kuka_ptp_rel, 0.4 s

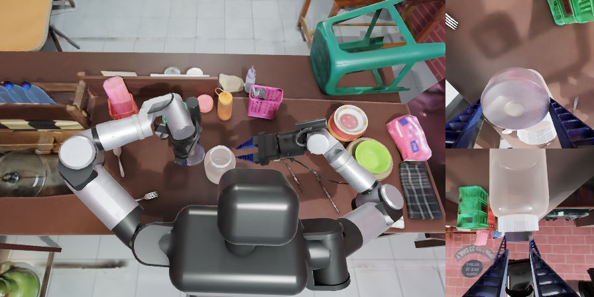R joints -39 -61 29 -113 -116 55 35, 326 -15 226, 0 87 -50, -100 0 1, 33. L joints -102 73 -80 -114 108 82 -41, 330 162 209, 0 -1 -100, 92 -40 0, 89. Camera -18 41 1144, 37 0 -93, 2 -100 1

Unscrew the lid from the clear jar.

R: GRIP(32.6)
L: PTP_REL {A1 1.66, A2 2.14, A3 -1.11, A4 -1.38, A5 -1.85, A6 -1.79, A7 -1.83}
L: GRIP(72.7)
